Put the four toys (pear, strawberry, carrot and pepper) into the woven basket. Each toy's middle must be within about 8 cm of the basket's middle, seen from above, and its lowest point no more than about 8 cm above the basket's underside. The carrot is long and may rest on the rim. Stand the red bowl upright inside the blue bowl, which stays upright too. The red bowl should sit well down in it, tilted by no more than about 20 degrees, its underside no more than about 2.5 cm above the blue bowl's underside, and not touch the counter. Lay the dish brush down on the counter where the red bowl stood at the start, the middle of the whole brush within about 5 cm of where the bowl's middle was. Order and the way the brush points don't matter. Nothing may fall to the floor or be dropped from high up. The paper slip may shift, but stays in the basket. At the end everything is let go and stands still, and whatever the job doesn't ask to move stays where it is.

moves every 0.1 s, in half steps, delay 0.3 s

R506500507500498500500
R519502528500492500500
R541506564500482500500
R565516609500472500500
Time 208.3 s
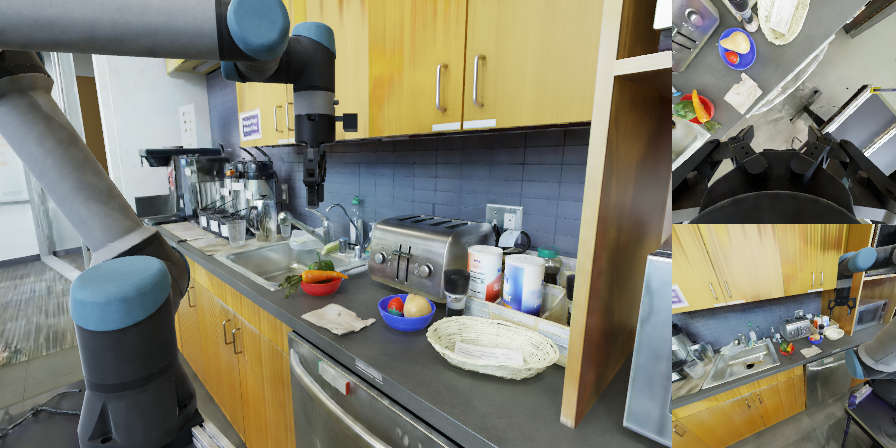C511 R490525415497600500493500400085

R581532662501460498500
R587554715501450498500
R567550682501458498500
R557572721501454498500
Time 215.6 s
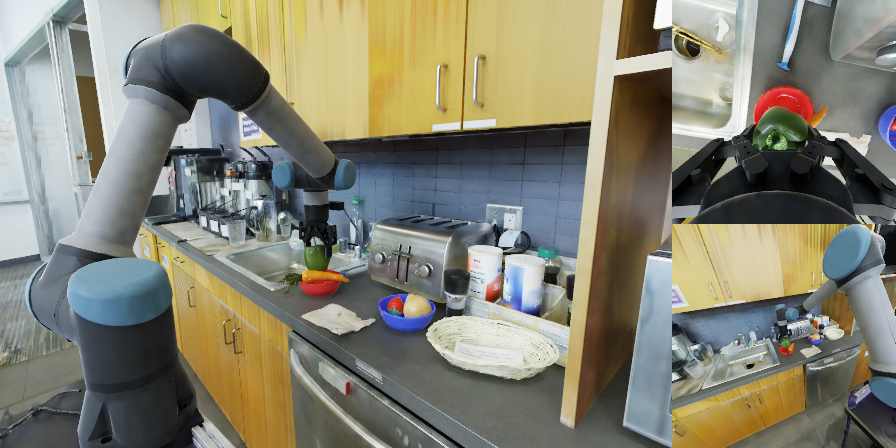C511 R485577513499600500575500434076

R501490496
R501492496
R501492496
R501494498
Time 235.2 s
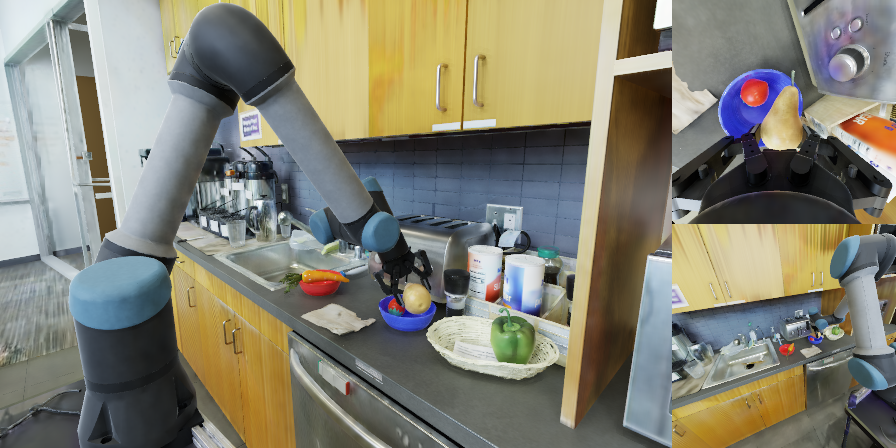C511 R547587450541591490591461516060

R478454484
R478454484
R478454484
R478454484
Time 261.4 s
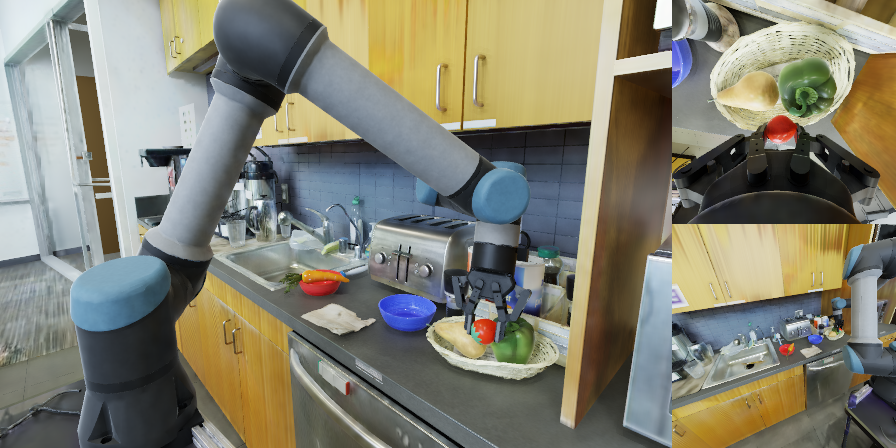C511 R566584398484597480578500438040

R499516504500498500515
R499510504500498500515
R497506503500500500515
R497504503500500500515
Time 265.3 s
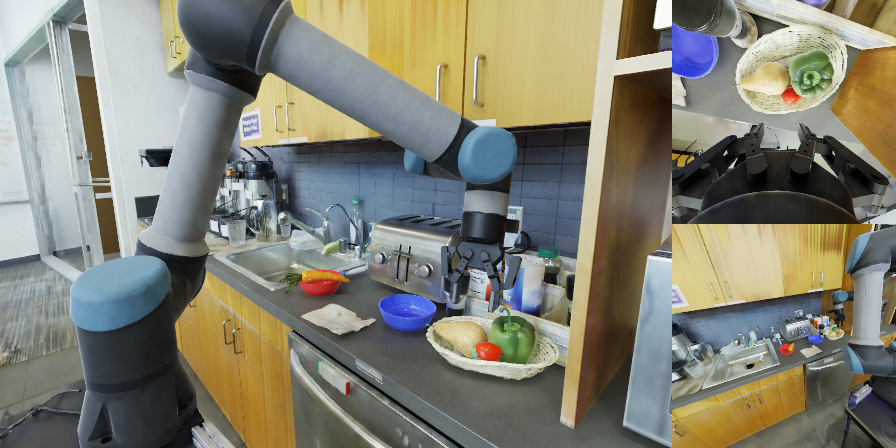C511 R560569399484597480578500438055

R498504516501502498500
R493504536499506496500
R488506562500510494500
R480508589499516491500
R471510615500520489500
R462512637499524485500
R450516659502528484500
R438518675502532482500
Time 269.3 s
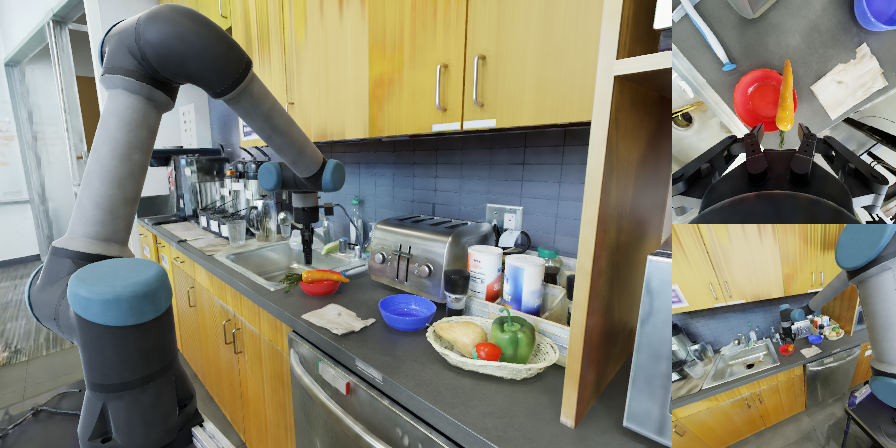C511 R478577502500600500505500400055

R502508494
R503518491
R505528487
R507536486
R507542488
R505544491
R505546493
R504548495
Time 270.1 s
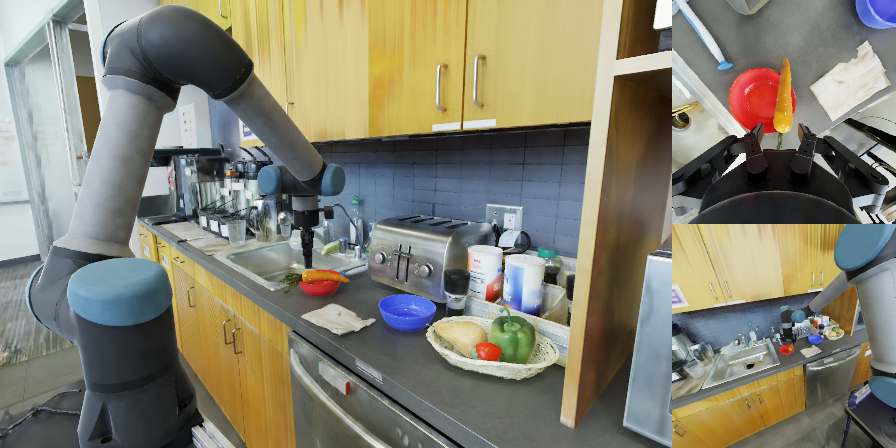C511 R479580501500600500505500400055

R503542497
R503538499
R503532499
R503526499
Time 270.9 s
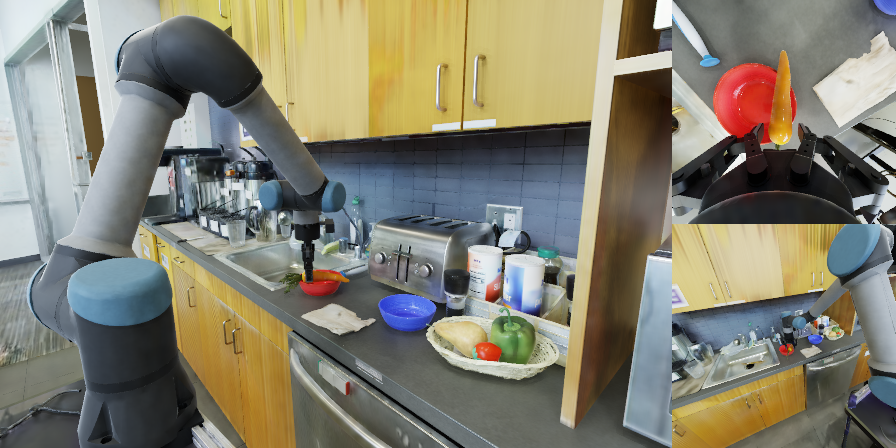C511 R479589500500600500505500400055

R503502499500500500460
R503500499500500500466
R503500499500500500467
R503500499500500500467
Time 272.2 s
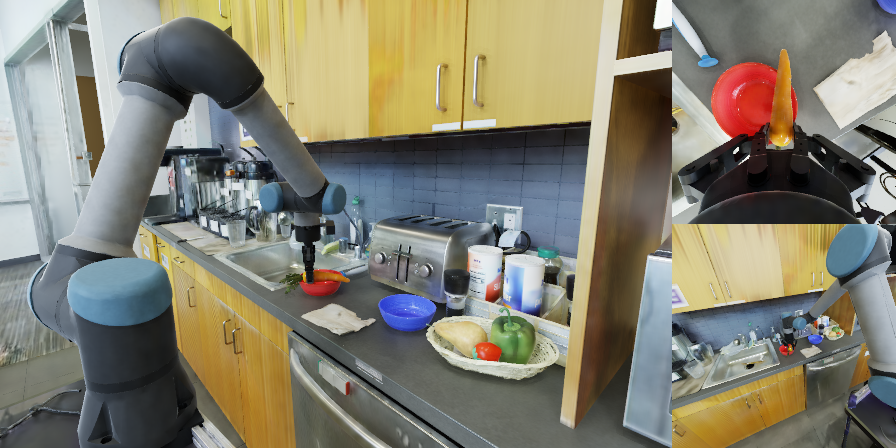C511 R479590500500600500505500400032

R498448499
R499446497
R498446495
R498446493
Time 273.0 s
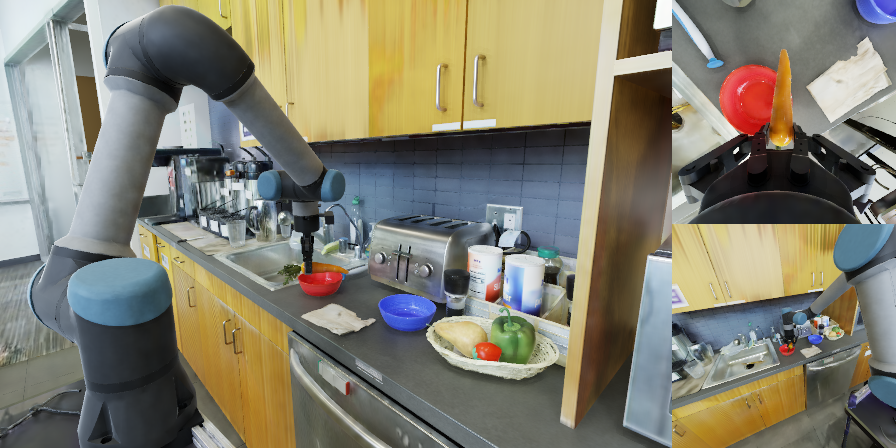C511 R478582499500600499505499400032

R496446488
R494448487
R494448487
R494448487
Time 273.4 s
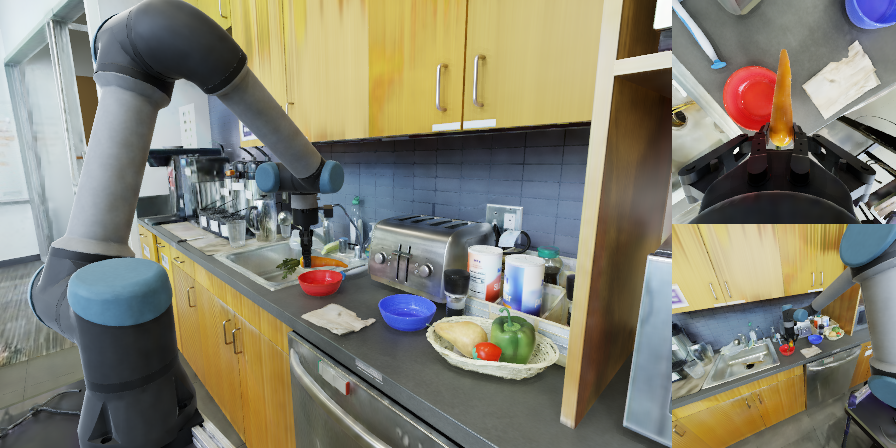C511 R478577497500600499505499400032

R495448485
R493450485
R493450485
R495460490
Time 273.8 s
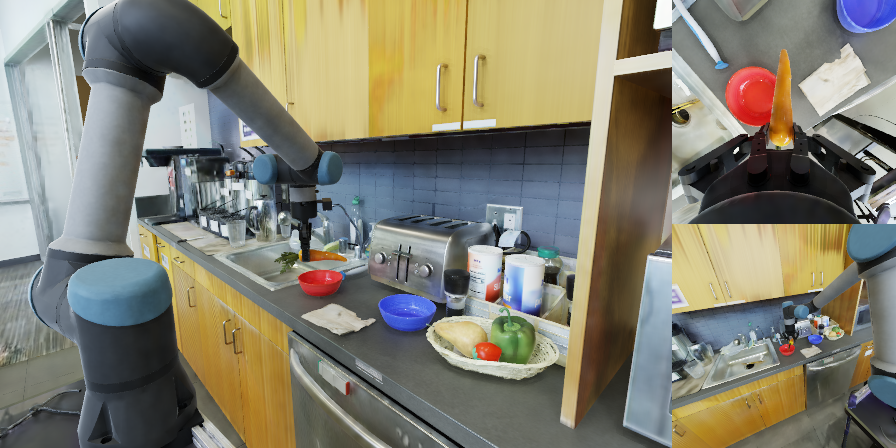C511 R477572495500600499505499400032

R496470492
R497478497
R498484499
R500488500
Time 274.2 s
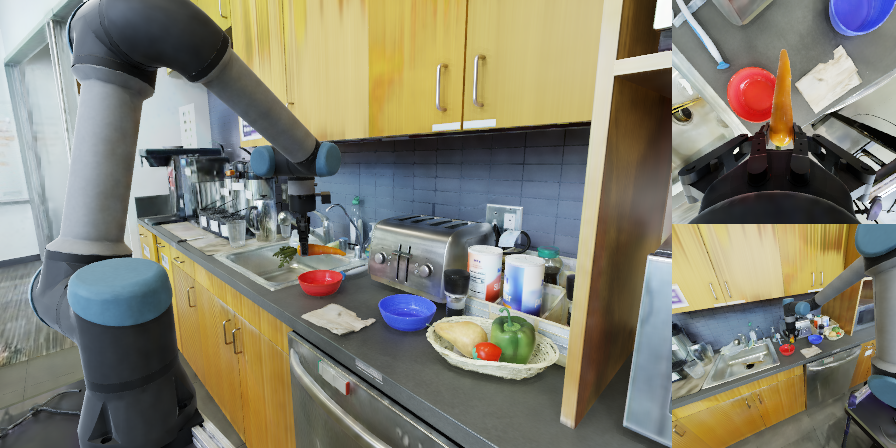C511 R477567494500600499505499400032

R499488502
R499490502
R499492502
R499494502
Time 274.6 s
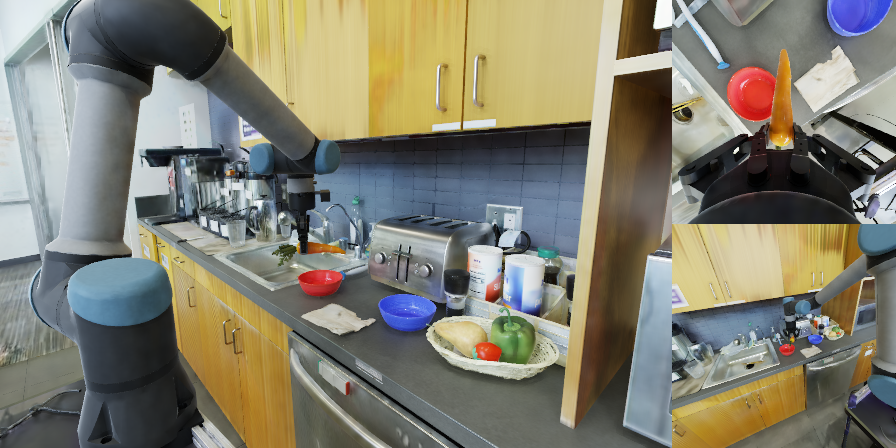C511 R476566493500600499505499400032

hold
hold
hold
hold
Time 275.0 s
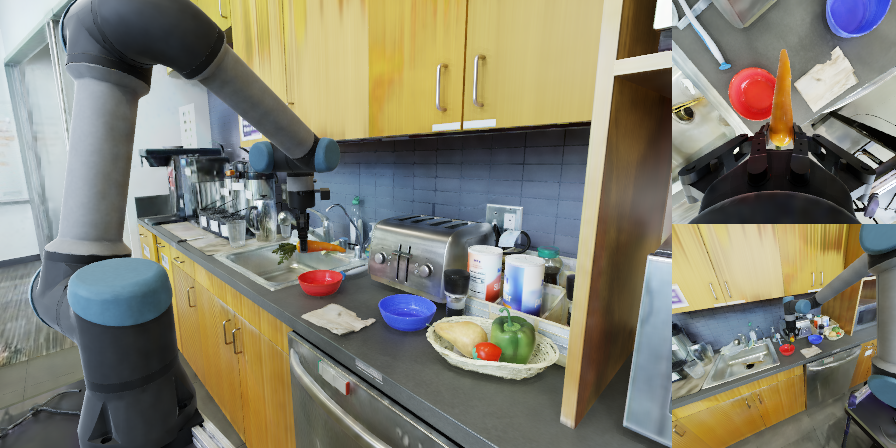C511 R476565493500600500505500400032

hold
R503502499
R513502494499498502490
R528502489499494502490
R545500480500490500490
R566500471500484500490
R585498459500478500490
R604496449500474500490
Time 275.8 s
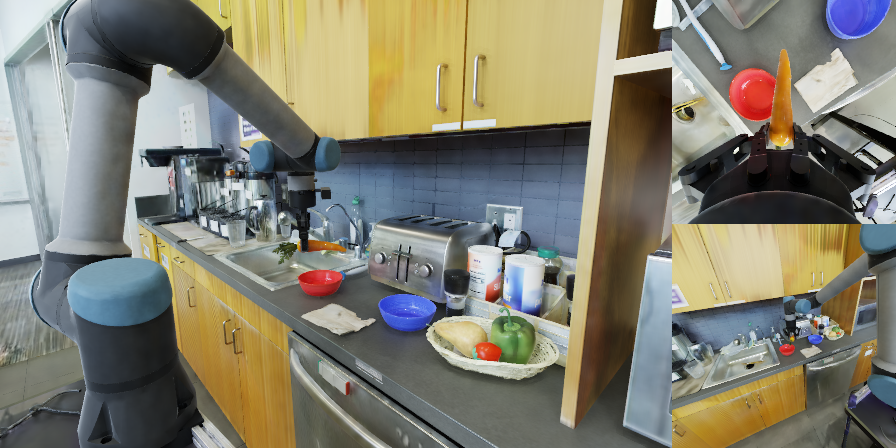C511 R478564493500600500506500400032

R620496435500470500490
R633494423500466500490
R641492411500464500490
R648492399500460500490
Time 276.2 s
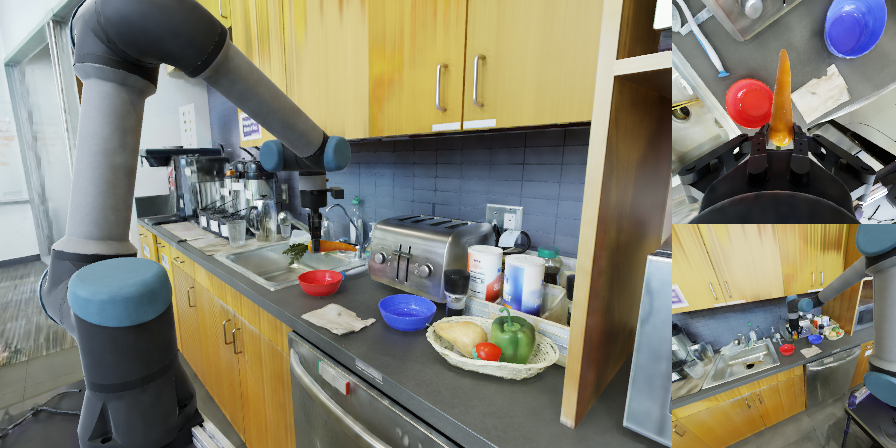C511 R487564489500600500515500401032

R652490387500458500490
R654490375500454500490
R656490363500454500490
R654490354500452500490
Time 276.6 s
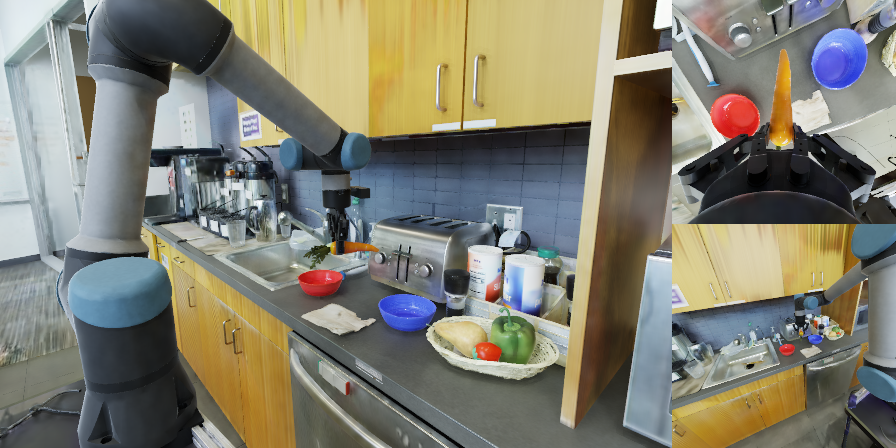C511 R503563479500600500529500404032

R649488344500452500490
R643488335500450500490
R635488330500450500490
R625488327500452500490
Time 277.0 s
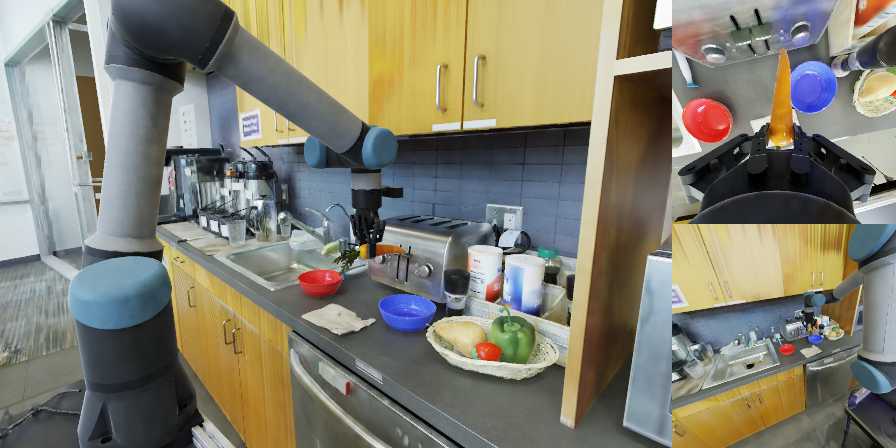C511 R521562464500600500547500412032

R615490325500452500490
R604490325500454500490
R593490327500456500490
R580490333500458500490
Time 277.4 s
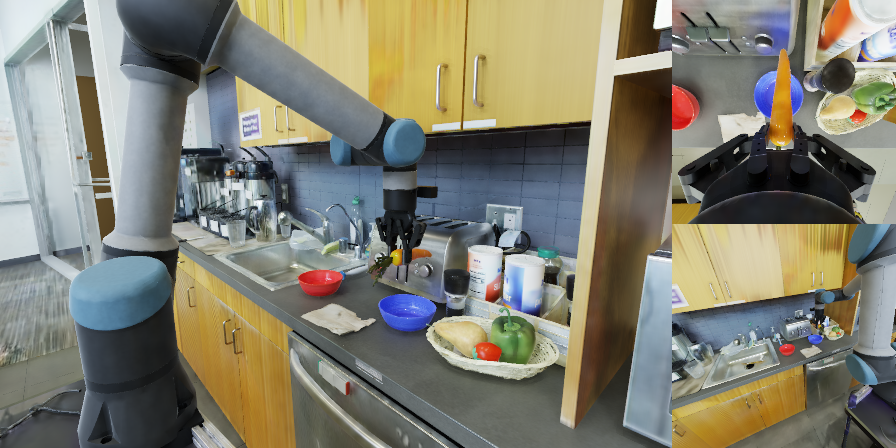C511 R538561444500600500564500423032

R569490340500460500490
R559492351500464500490
R550492365500468500490
R540494380500472500490
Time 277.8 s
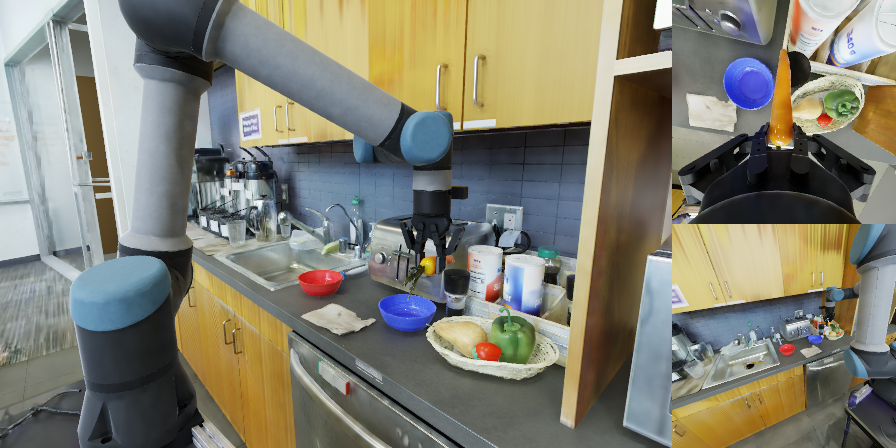C511 R549560424500600500577500437032

R531494398500476500490
R524494417500482500490
R516496440500486500490
R510498461500492500490
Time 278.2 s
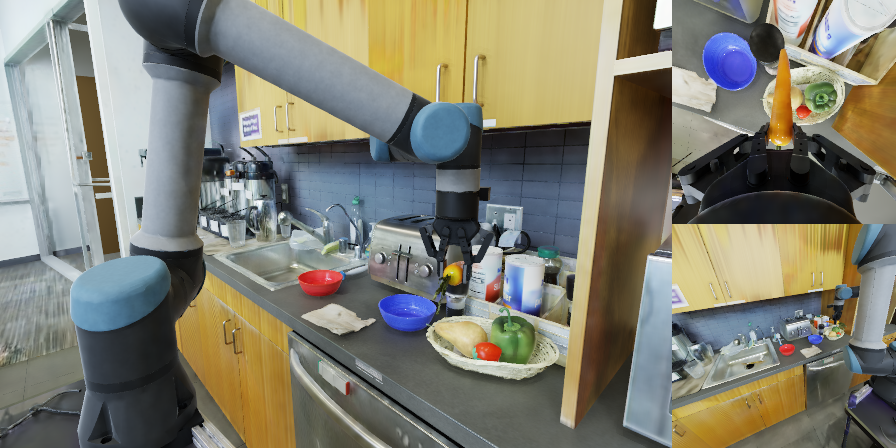C511 R556559408500600500586500448032

R506498477
R503498486
R503498492
R502498494
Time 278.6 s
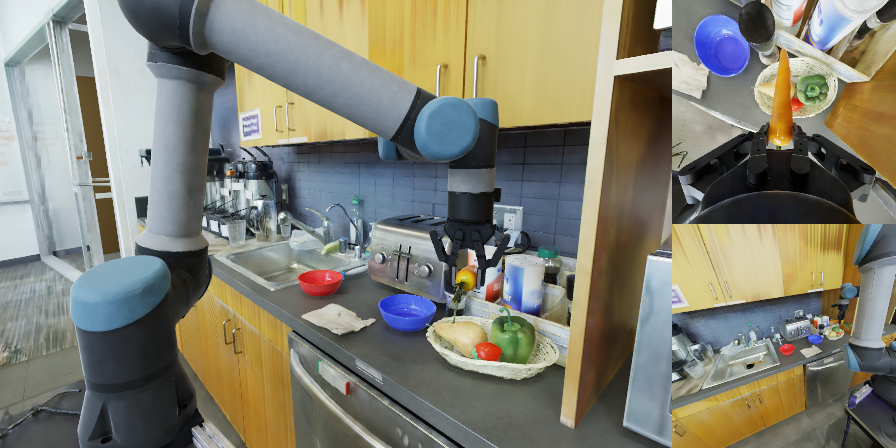C511 R558559400500600500589500454032

R501500496
hold
hold
hold
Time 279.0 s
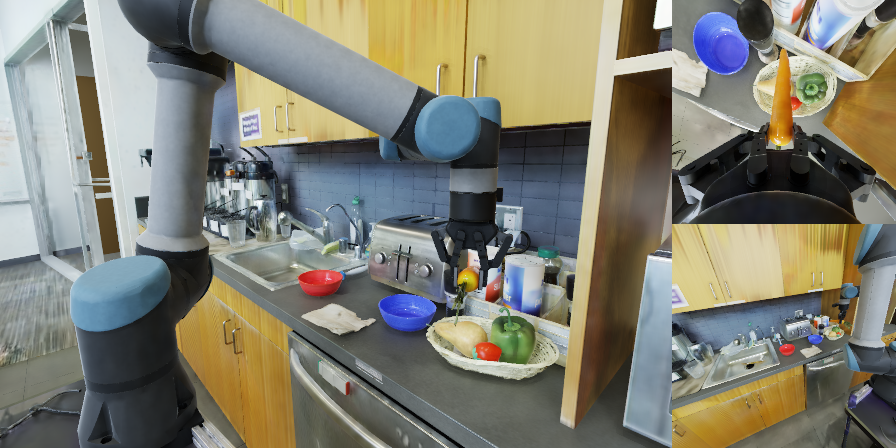C511 R558558399500600500589500455032

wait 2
R504510501
R508522503
R511532504
R513542505
R515548506
R515550506
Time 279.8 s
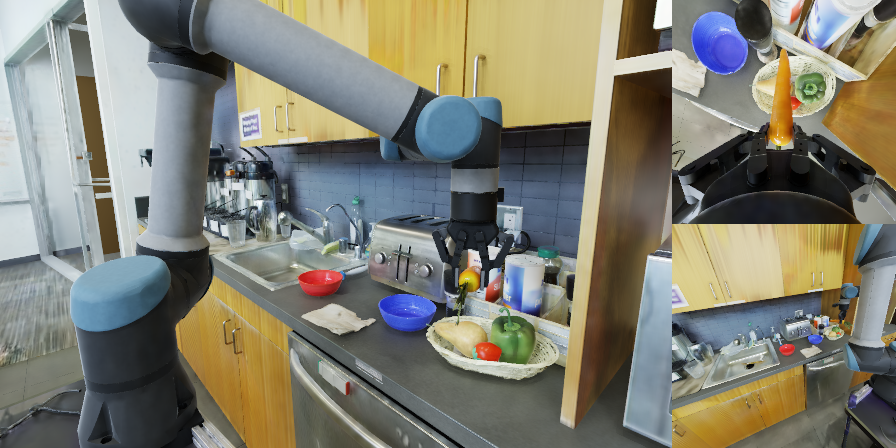C511 R559559399500600500589500454032

R514552507
R514552507
R514554507
R512554507
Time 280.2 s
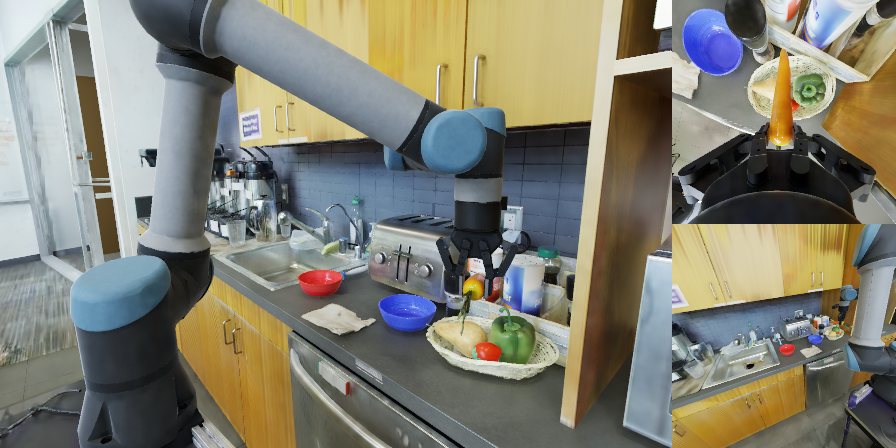C511 R561563399501600500589499454032

R512554507
R512554509
R512554509
R510554508
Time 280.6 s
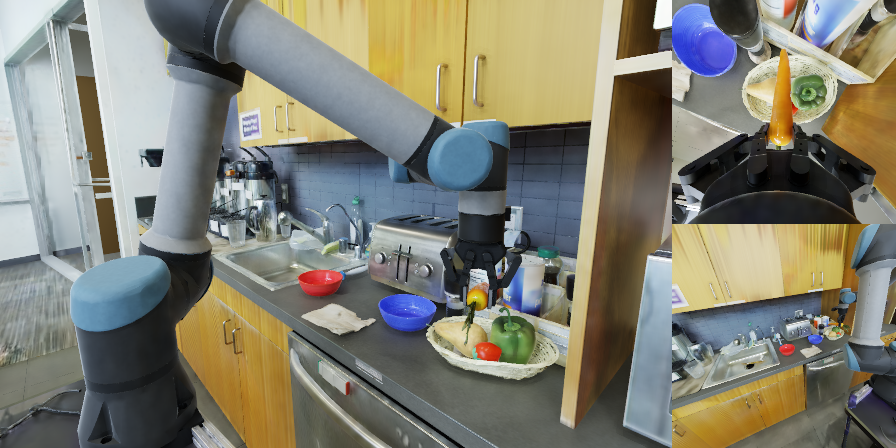C511 R563568399501600500589499454032

R508554507
R506556507
R502552505
R501550504
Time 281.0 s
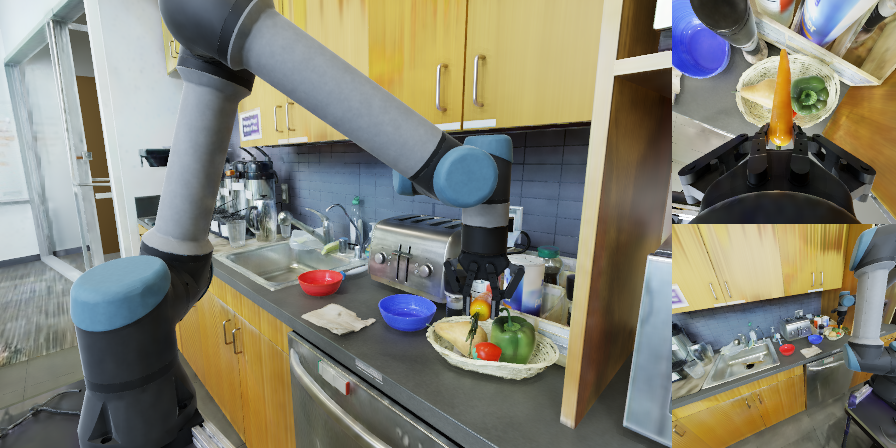C511 R565574400501600500589499454032

R499544504
R497538503
R494530504499500502515
R494522504499500502515
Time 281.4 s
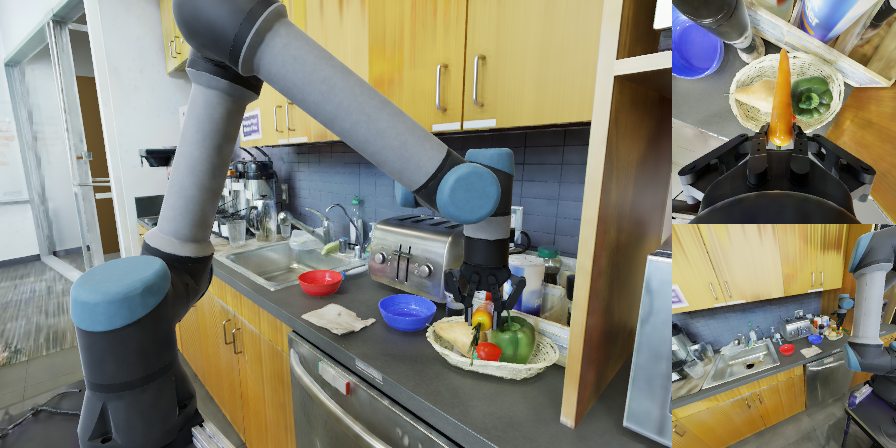C511 R566579400501600500589499454032

R494516504499500502515
R495512502499500502515
R497510503501500503513
R497510503
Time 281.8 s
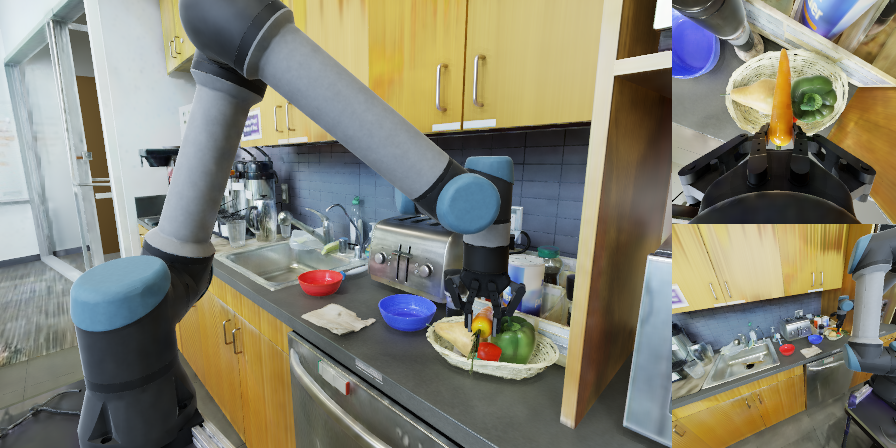C511 R566581400501600500589499454033

R497508503
R497504501
hold
hold
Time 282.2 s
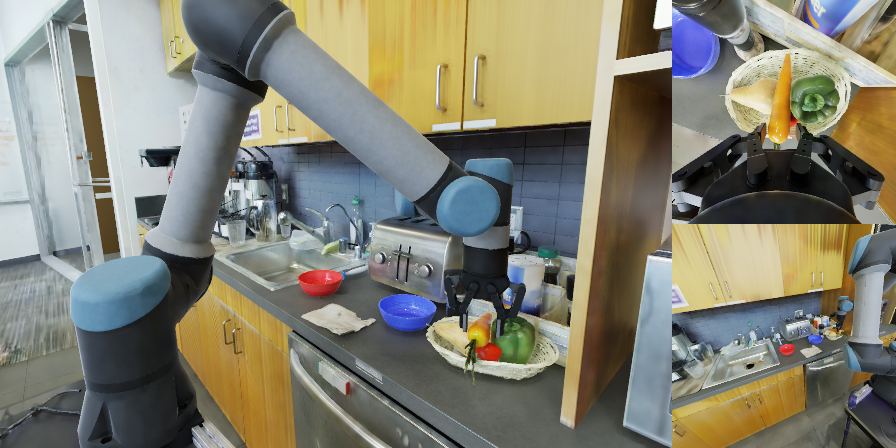C511 R565583401500600500589500454047

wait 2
R501486498
R501476498
R501464498
R503454499
R499448497
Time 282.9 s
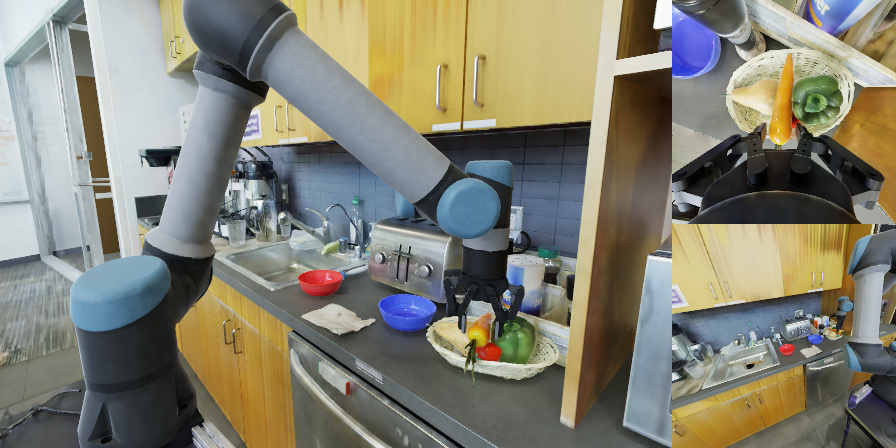C511 R565583401499600500589501454047

R497446497
R491446495
R488448493
R484450492
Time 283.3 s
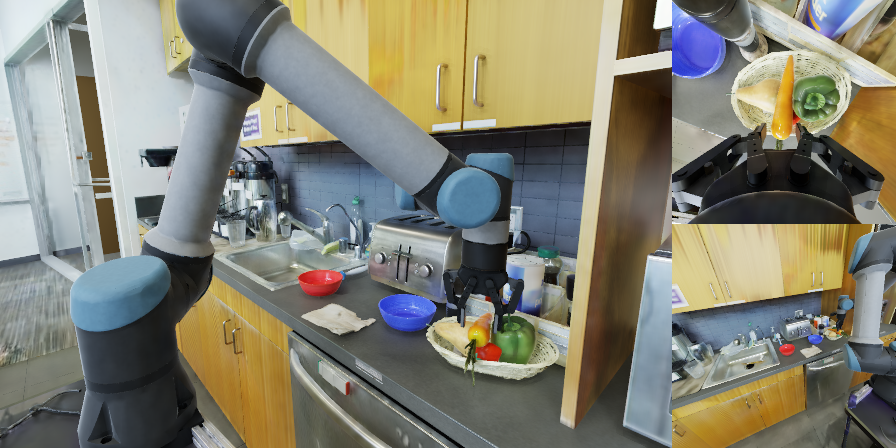C511 R564579401498600500589502454047

R480452491
R476454491
R472456490
R470458489
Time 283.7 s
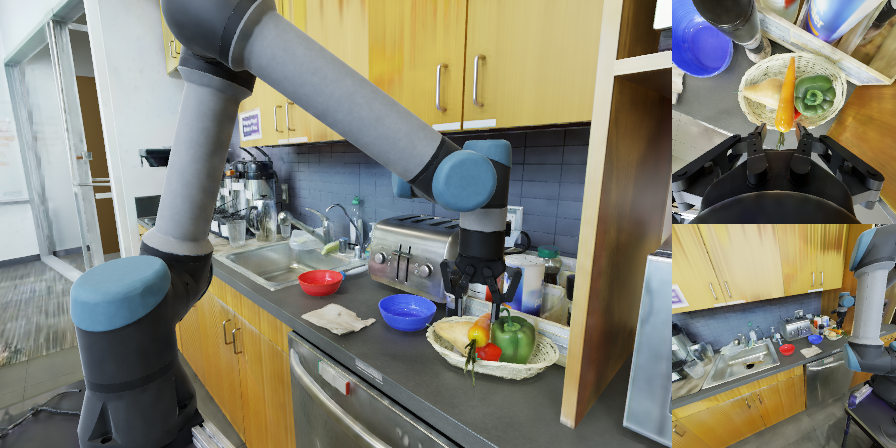C511 R563574400499600500589501454047

R468460488
R468460488
R468460488
R468460488
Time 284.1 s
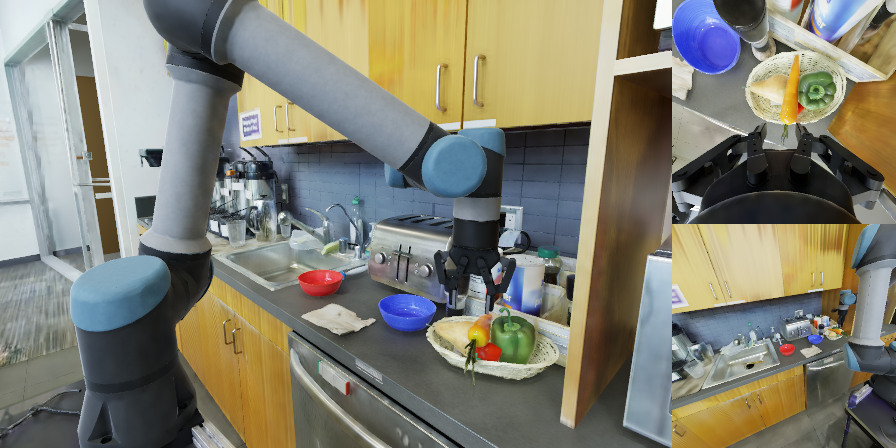C511 R559570400499600500589501454047

R468462488
R468462488
R467462490
R476470491
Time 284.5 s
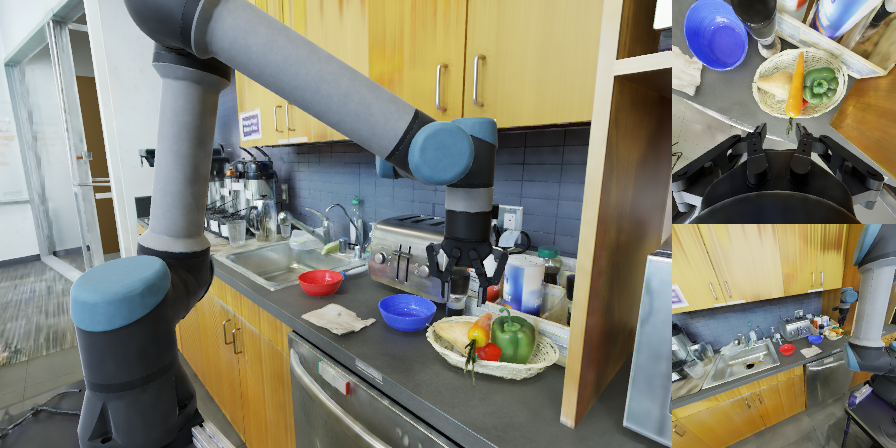C511 R555566398499600500589501454047

R483476494
R491484495
R495490496
R499492497
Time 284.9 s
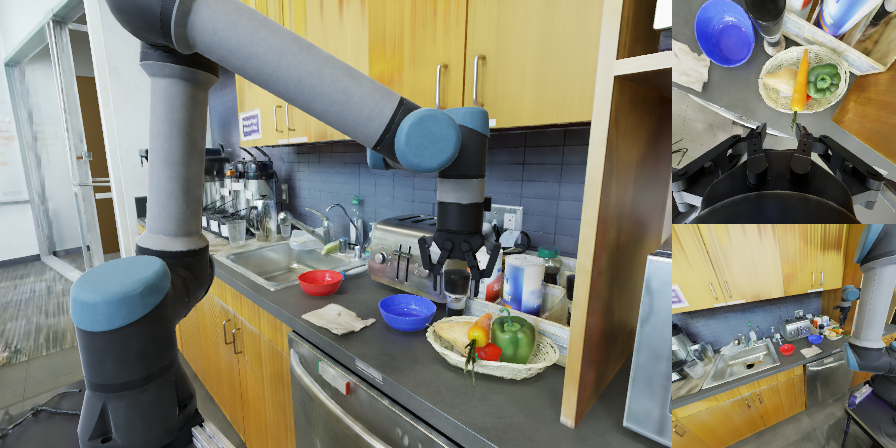C511 R552562397499600500589501454047

R499494497
R501494498
R501496498
hold
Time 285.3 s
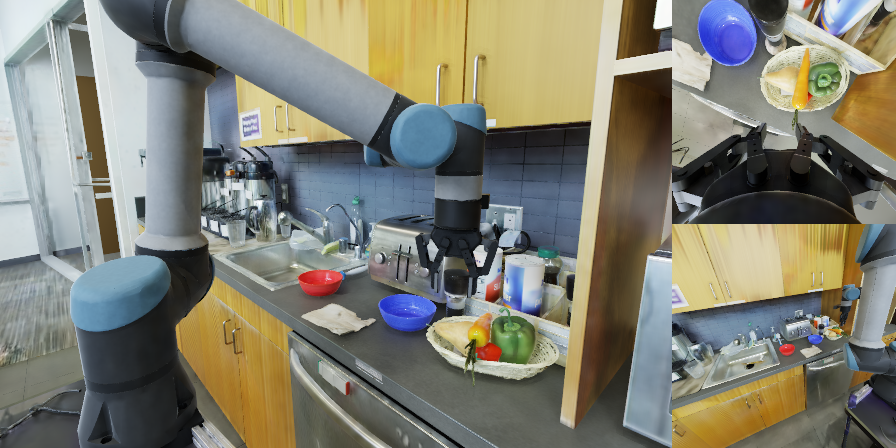C511 R551561397499600500589501454047

hold
hold
hold
hold
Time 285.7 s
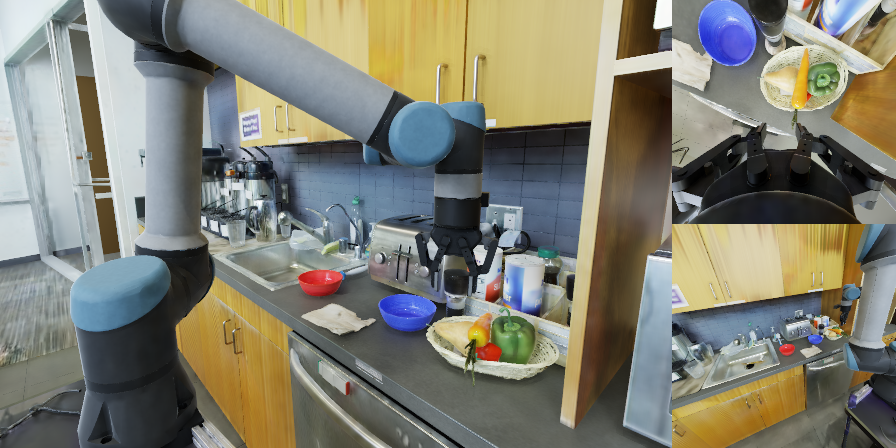C511 R551560397500600500589501454047

R501502509
R501504532498500499500
R499508572496500501500
R496514620492502499500
R488520672489502500500
R474528723488504498500
R452534766486504497500
R456530718489502496500
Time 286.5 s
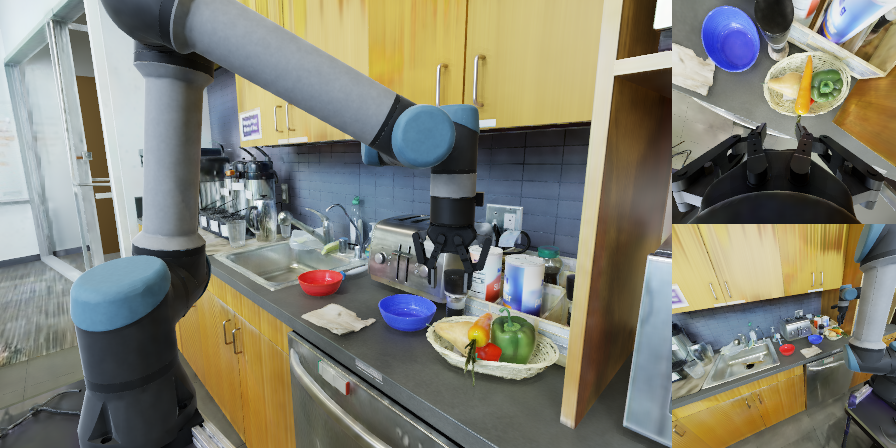C511 R550561404499600499589500454047

R432534744488504493500
R403540765488504491500
R415534714490502492500
R383540745490504488500
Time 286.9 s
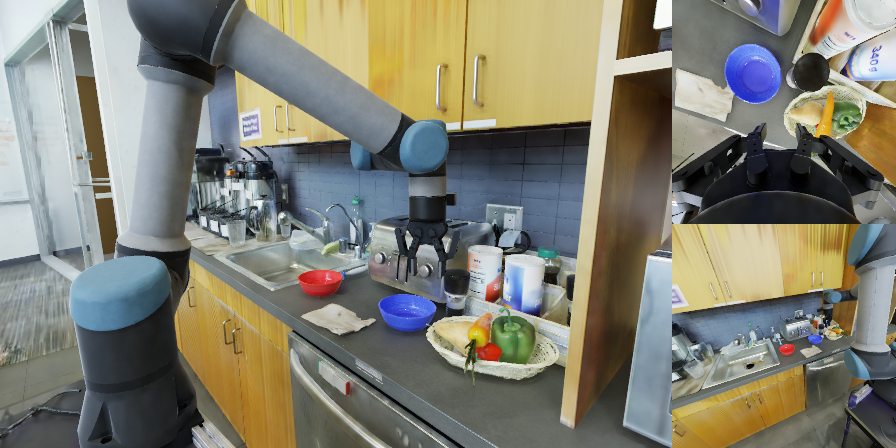C511 R546564431500600494588497453047

R406532681493502491500
R369538712494502487500
R331546734493502485500
R355538692496502488500
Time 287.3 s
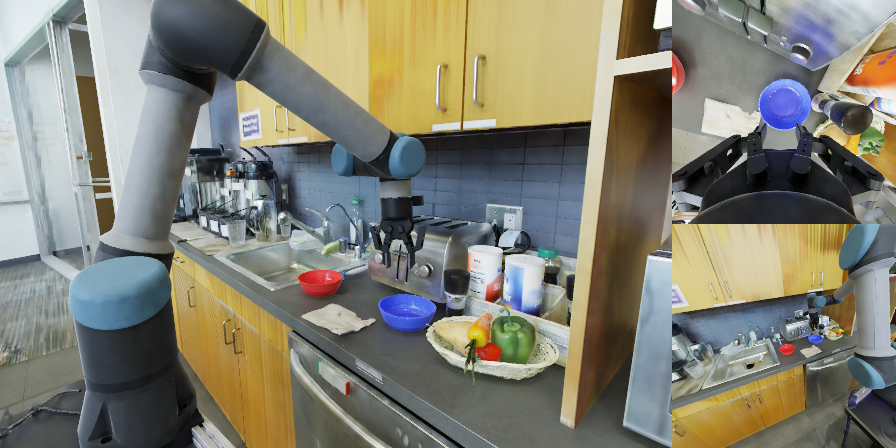C511 R536568458504599489587491452047

R319544709495502483500
R361534652498502489500
R329540663498502487500
R305544667499502485500
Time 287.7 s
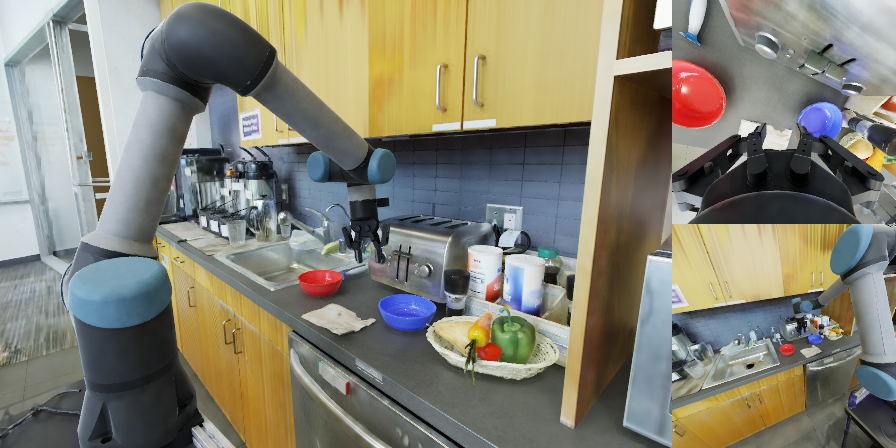C511 R519572483509599486586485451047

R339538633500502487500
R322540631501502485500
R323540616503500486500
R332536603502500488500
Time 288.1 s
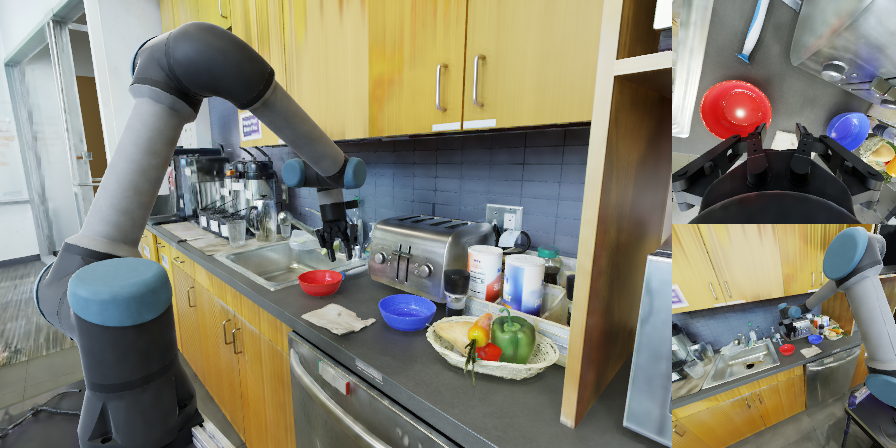C511 R500576503514598485585480450047

R362530581503500491500
R404522554503500492500
R441516534
R468510518
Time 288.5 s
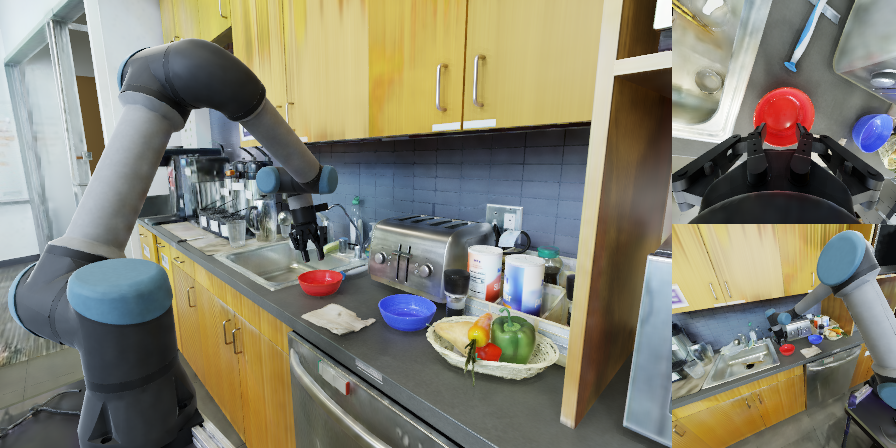C511 R479581517520597486583476450047

R483508511
R491506507
R496506505
R498506506
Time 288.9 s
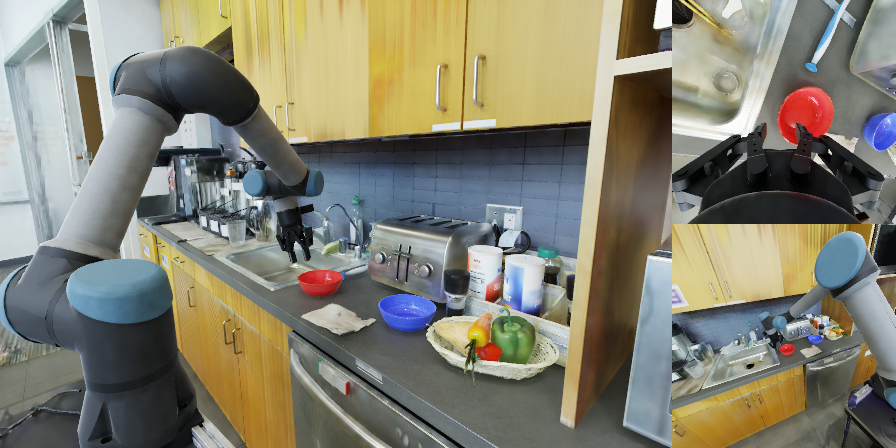C511 R471582521522597487582474449047

R499504504
hold
hold
hold
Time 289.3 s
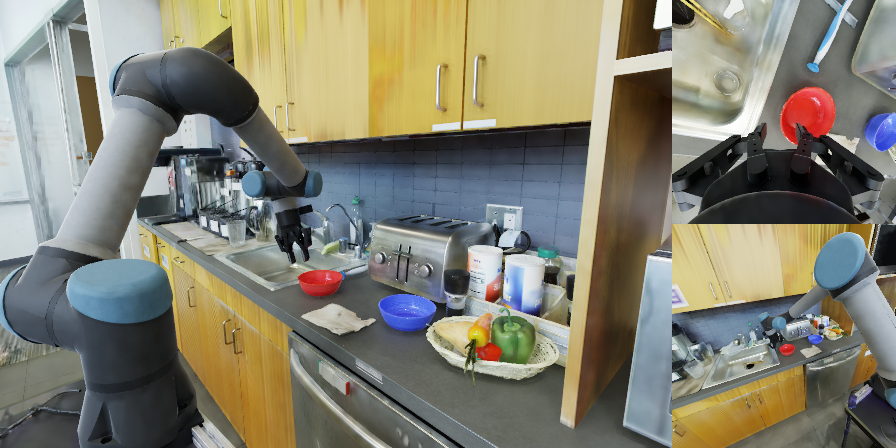C511 R470583522522597487582474449047

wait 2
R503508497499500502493
R506518496499500502493
R508528495499500502486
R509536493500500500486
R512540491500500500490
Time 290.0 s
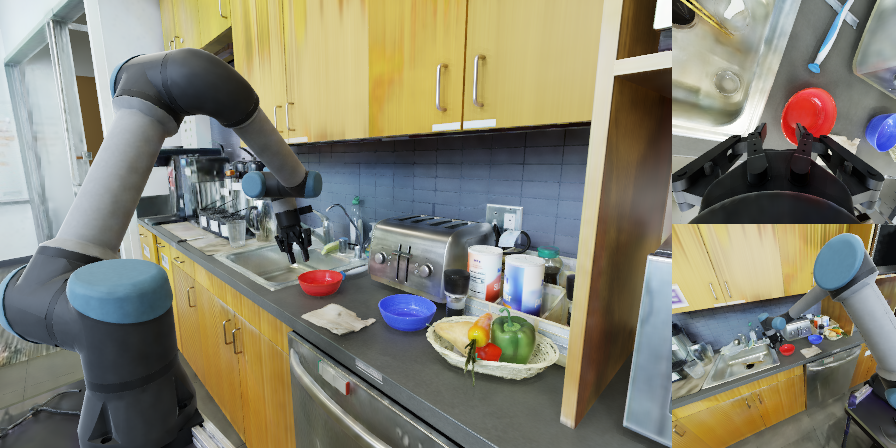C511 R470583522522597487582474450047

R512542490500500500492
R512544490
R512544490
R510534491
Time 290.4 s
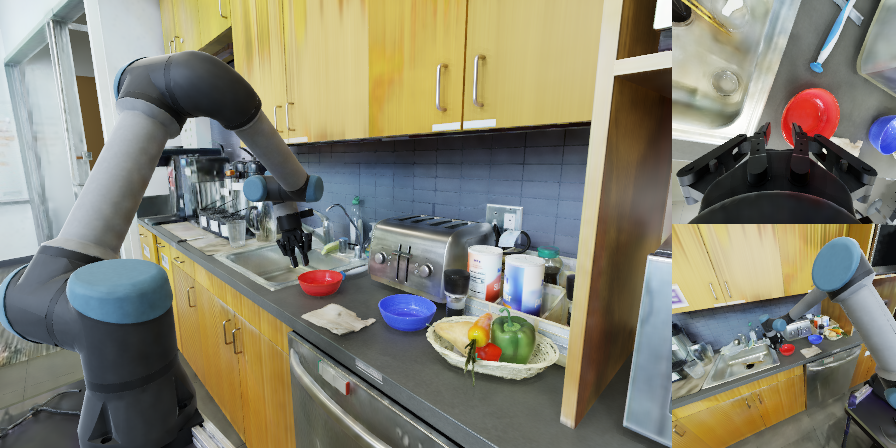C511 R471587522522597487583474450034

R507530492
R507526492
R505524493
R505522493
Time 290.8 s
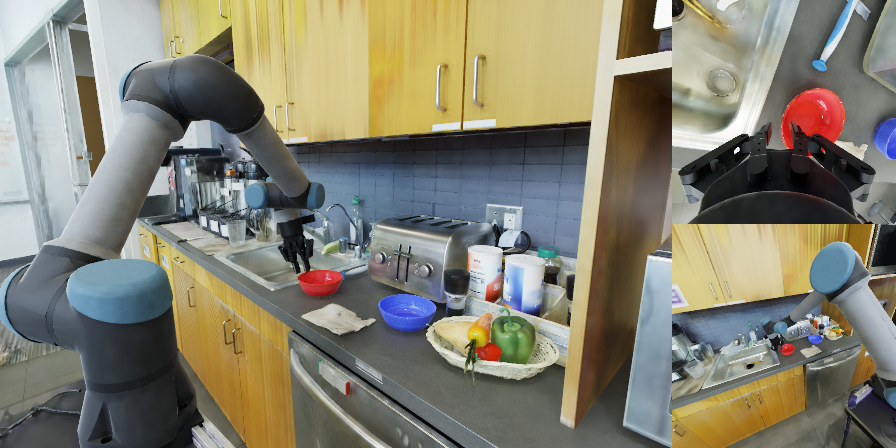C511 R472591521522597487583474450032

R505518493498500499469
R505512493498500499469
R504508495498500499469
R504506495
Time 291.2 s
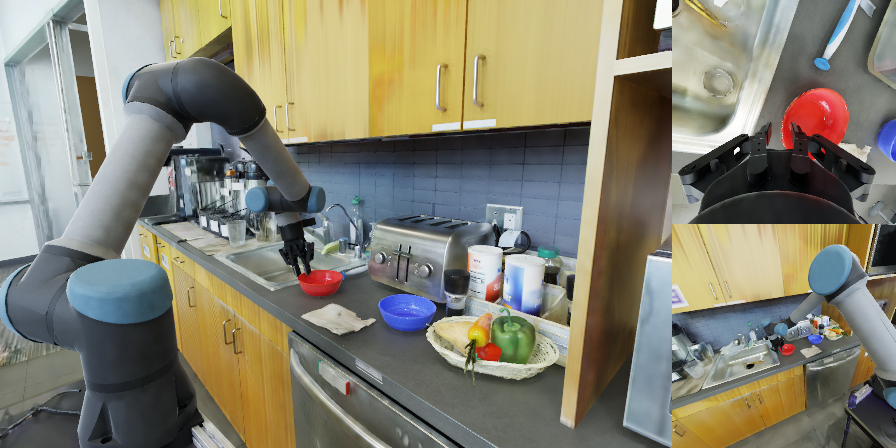C511 R472594521522597487583474450032

R502504494499502502480
R501504496499502502495
R501504496
R501502496
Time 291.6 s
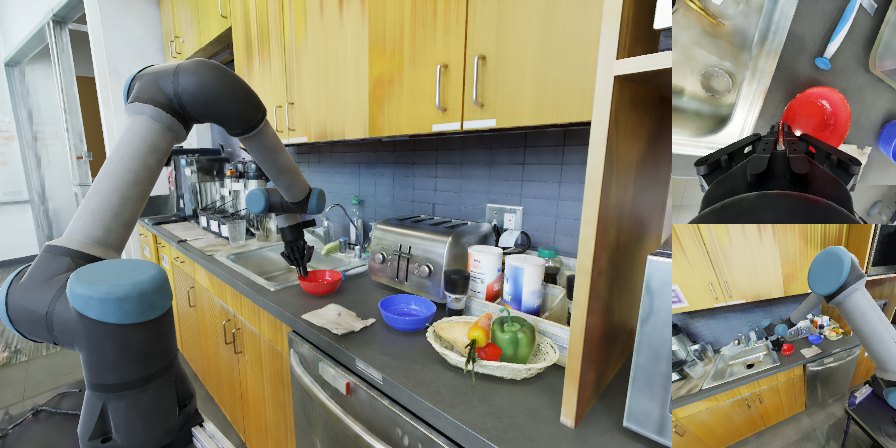C511 R472594521522597487582474450005

R501502496
R501502496
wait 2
R499490497
R499478497
R499468497
R498456499
R499448502
